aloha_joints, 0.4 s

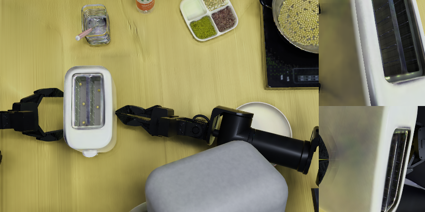R joints -27 -31 77 -96 -14 1 4, 327 163 95, 31 89 -33, 94 -24 24, 0. L joints 11 46 7 -84 -1 -27 -76, 339 309 92, 14 -72 -68, -97 4 -25, 92. Camera 143 58 1143, 18 -1 -98, -8 -100 0
[0.192, 0.794, 0.119, -1.471, -0.021, -0.475, -1.331, 1.00, -0.476, -0.533, 1.340, -1.682, -0.243, 0.015, 0.075, 0.00]

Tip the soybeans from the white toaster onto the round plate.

[0.262, 0.739, 0.115, -1.550, 0.021, -0.497, -1.329, 1.00, -0.426, -0.626, 1.332, -1.745, -0.220, -0.104, 0.105, 0.00]
